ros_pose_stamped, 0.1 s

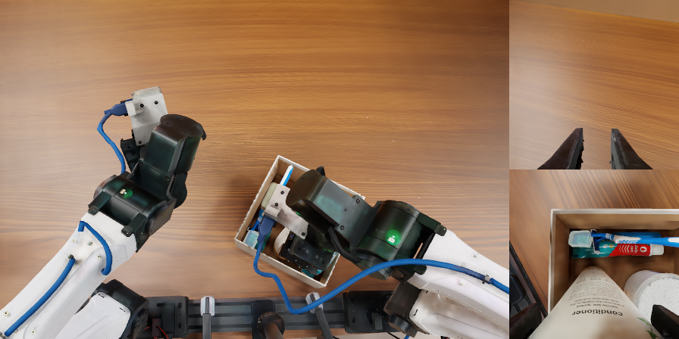R 130 -48 174, 20 38 -90, 88 -48 0, 71. L 311 185 214, 80 25 -55, 29 -96 -1, 20. Camera 3 22 890, 31 -1 -95, -3 -100 0
right_pose: {position: {x: 0.1300, y: -0.0476, z: 0.1735}, orientation: {x: -0.838, y: -0.499, z: -0.187, w: 0.113}}
right_gripper: {position: 0.0707}
left_pose: {position: {x: 0.3110, y: 0.1853, z: 0.2137}, orientation: {x: -0.870, y: -0.124, z: -0.471, w: 0.074}}
left_gripper: {position: 0.0202}

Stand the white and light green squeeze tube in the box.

right_pose: {position: {x: 0.1289, y: -0.0494, z: 0.1708}, orientation: {x: -0.839, y: -0.500, z: -0.183, w: 0.112}}
right_gripper: {position: 0.0313}
left_pose: {position: {x: 0.3112, y: 0.1854, z: 0.2139}, orientation: {x: -0.870, y: -0.124, z: -0.471, w: 0.074}}
left_gripper: {position: 0.0197}
